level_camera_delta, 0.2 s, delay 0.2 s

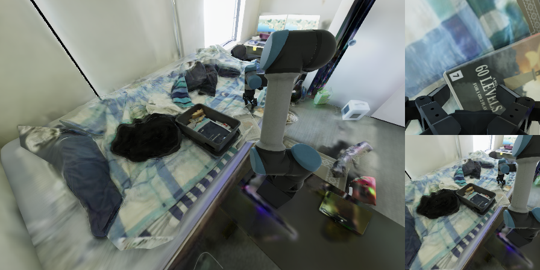R 343 706 893, 15 98 -13, 36 -18 -92, 70. Camera 769, -3 76 65, 100 4 0

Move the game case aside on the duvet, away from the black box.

R507497496500505500499
